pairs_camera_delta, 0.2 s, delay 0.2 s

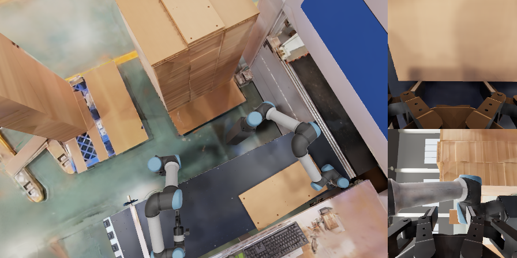R -122 618 1597, -8 -98 21, 1 21 98, 44. L 1161 432 1875, 18 10 98, -48 -86 18, 85. Camera 1941, 0 -20 -98

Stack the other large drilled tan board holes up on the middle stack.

R: position x=+0 y=+0 z=+0 rotation rx=-0.1 ry=+0.0 rz=-0.1 grip=+1 | L: position x=-28 y=+17 z=-6 rotation rx=-1.1 ry=-1.4 rz=+1.1 grip=+1
